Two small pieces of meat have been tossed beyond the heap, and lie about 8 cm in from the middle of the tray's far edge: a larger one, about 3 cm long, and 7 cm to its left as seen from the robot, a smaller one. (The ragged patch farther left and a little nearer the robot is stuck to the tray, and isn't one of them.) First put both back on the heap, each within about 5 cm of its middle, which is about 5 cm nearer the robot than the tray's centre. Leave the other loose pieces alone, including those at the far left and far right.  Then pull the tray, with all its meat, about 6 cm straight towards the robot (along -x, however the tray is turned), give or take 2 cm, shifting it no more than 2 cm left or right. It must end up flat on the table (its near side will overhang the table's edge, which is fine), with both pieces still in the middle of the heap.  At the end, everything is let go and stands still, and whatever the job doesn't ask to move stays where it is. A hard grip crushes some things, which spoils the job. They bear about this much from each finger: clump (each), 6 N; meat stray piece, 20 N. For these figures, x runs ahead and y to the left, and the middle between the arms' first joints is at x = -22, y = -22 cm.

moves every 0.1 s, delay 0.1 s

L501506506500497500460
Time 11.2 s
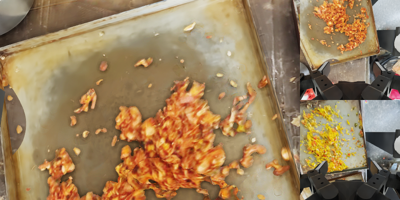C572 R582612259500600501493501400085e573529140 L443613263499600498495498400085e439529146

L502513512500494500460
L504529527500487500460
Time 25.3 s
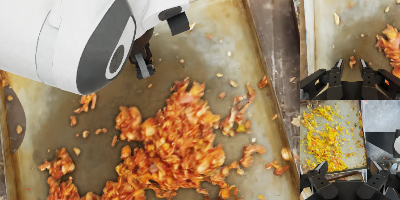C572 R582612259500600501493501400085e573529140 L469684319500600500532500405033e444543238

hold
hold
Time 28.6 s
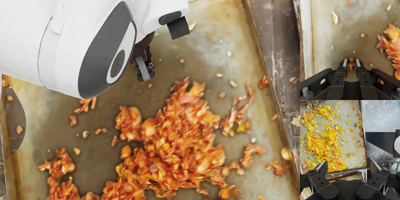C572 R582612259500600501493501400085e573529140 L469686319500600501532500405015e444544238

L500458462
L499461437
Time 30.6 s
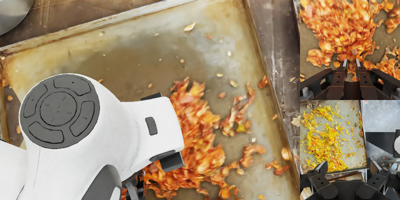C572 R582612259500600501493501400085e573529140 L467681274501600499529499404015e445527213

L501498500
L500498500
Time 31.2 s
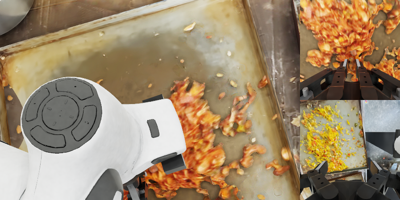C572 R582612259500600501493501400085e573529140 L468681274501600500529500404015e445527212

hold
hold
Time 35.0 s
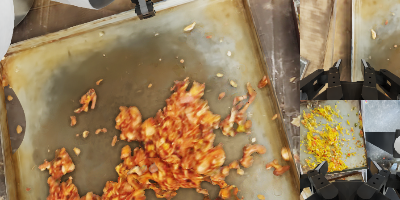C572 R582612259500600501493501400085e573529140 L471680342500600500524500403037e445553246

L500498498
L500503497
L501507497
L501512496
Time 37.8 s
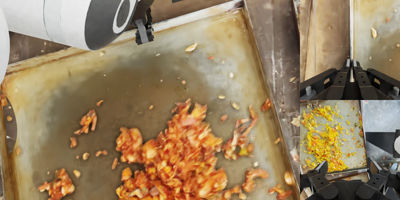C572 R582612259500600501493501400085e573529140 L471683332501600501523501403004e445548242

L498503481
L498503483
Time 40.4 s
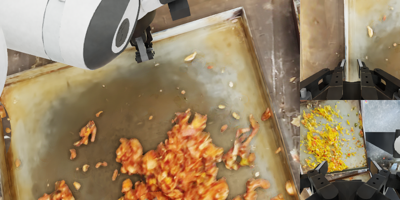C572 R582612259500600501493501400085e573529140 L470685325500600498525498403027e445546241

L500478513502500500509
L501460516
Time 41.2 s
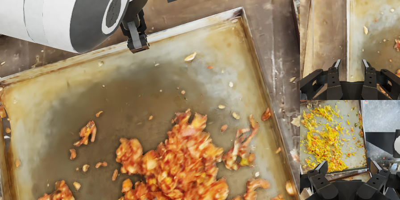C572 R582612259500600501493501400085e573529140 L469670325498600499526500403040e445539233

L502483509
L502486510
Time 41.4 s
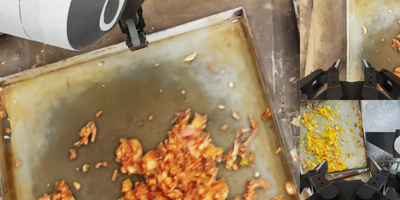C572 R582612259500600501493501400085e573529140 L469668325498600499526500403040e445538232

L502487510501502498500
L503486511501502498500
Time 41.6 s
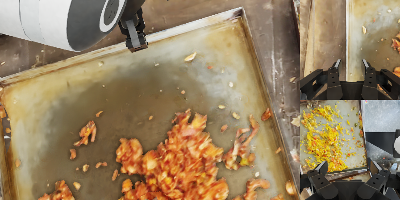C572 R582612259500600501493501400085e573529140 L469668325498600499526499403040e445538232

L503485512501502498500
L502486512501502498500
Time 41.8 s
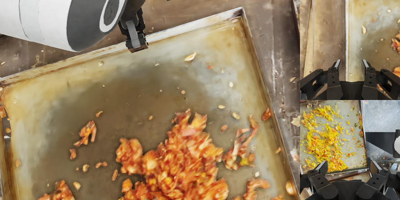C572 R582612259500600501493501400085e573529140 L470667325499600499526500403040e445538232

L501489510
L500494507
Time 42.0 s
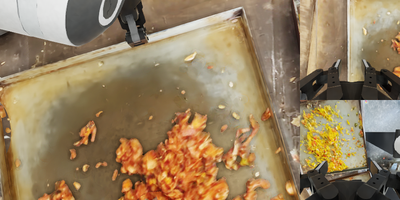C572 R582612259500600501493501400085e573529140 L470665327500600500525500403040e445538231

L499499503
L500503501
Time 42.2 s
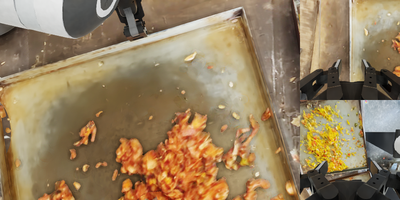C572 R582612259500600501493501400085e573529140 L470664328500600500524500403040e445538231

L500504500
L501504500
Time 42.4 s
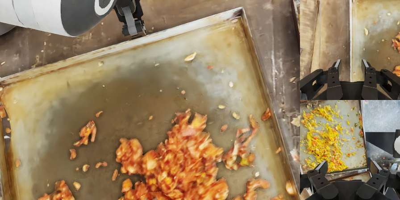C572 R582612259500600501493501400085e573529140 L470664328500600500524500403040e445538231

L501504500
L501504501
L501503501
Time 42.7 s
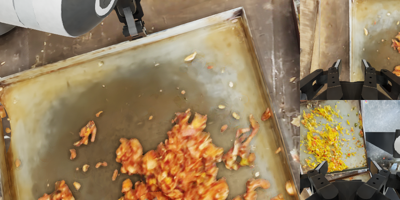C572 R582612259500600501493501400085e573529140 L470664327500600499524499403040e445538231

L500502501
L500500502
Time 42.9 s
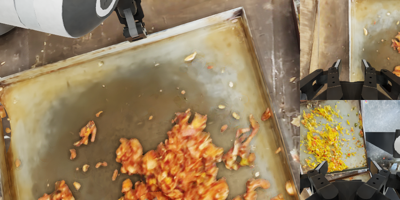C572 R582612259500600501493501400085e573529140 L470665327500600499524499403040e445538231

L500499502
L500499502
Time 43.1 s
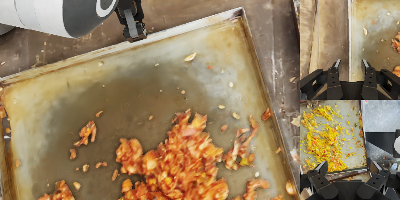C572 R582612259500600501493501400085e573529140 L470665327500600499524499403040e445538232

L500500502
hold
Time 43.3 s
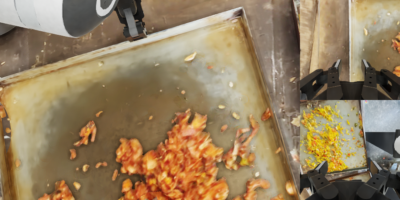C572 R582612259500600501493501400085e573529140 L470665327500600499524499403040e445538232

hold
hold
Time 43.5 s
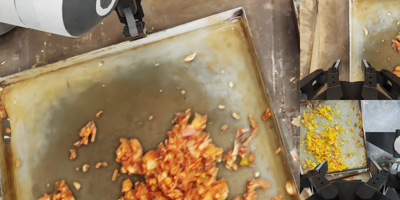C572 R582612259500600501493501400085e573529140 L470665327500600499524499403040e445538232

hold
hold
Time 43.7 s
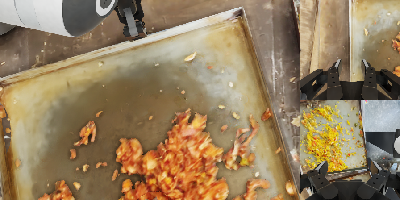C572 R582612259500600501493501400085e573529140 L470665327500600499524499403040e445538232

hold
hold
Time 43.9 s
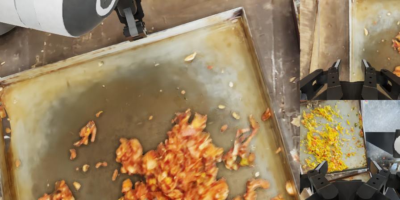C572 R582612259500600501493501400085e573529140 L470665327500600499524499403040e444538232

hold
hold
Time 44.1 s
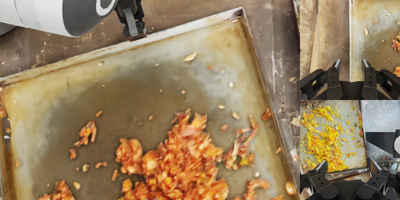C572 R582612259500600501493501400085e573529140 L470665327500600499524499403040e445538232

hold
hold
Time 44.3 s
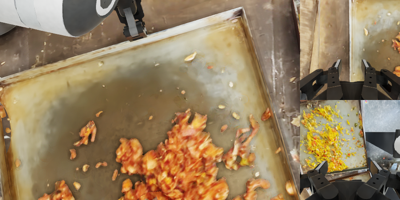C572 R582612259500600501493501400085e573529140 L470665328500600499524499403040e445538232

done
